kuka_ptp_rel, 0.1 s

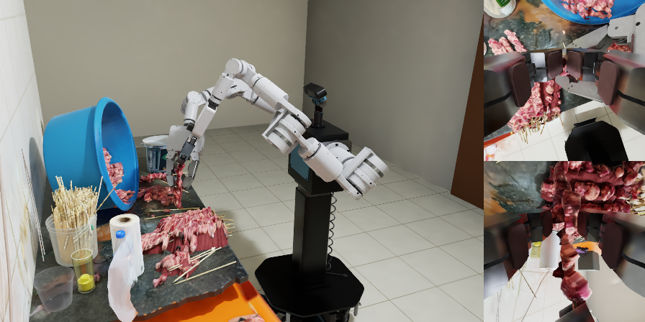R joints 28 92 121 44 13 50 116, 679 104 927, 29 66 -70, -92 40 -1, 48. L joints -46 96 3 -42 -110 93 -36, 668 105 1036, 48 -14 -86, -30 -96 -1, 13. Torso joints 20. Base. Head 0 26. Camera 883 1755 1640, -26 -90 -34, -96 28 0

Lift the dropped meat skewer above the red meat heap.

R: GRIP(45.4)
L: GRIP(13.0)
